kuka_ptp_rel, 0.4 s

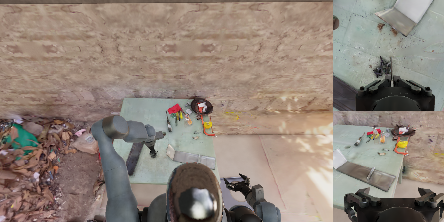R joints -118 72 69 135 26 -29 -30, 292 -326 176, 77 23 -59, 25 -97 -4, 103. L joints -55 -73 129 -90 -94 27 18, 487 175 79, 4 -2 -100, -94 -35 -3, 6. Camera -84 56 1256, 64 1 -77, 1 -100 -1

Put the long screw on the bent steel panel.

L: PTP_REL {A1 -0.92, A2 -2.87, A3 -4.60, A4 -1.82, A5 -7.97, A6 4.53, A7 -5.40}
L: GRIP(0.0)
